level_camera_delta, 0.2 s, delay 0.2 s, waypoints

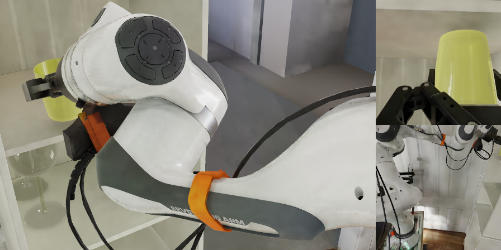R -203 321 679, -49 46 74, -83 1 -55, 70. Camera 629, 0 50 86, 100 0 0

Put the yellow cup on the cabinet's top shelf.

R495506505502499502461
